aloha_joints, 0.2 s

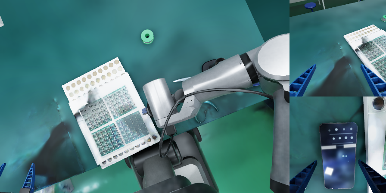R joints -74 -50 97 -114 112 -63 0, 241 -114 24, -9 0 -100, 4 100 0, 94. L joints 29 24 54 -122 -87 -78 -37, 245 419 213, 76 -30 -58, -37 -93 -1, 101. Camera 280 -117 741, 4 7 -100, -39 -92 -8
[0.511, 0.426, 0.949, -2.134, -1.526, -1.364, -0.649, 1.00, -1.289, -0.864, 1.687, -1.982, 1.955, -1.107, 0.003, 0.93]

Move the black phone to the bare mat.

[0.511, 0.426, 0.949, -2.134, -1.526, -1.364, -0.649, 1.00, -1.281, -0.855, 1.692, -1.966, 1.963, -1.100, 0.001, 0.94]
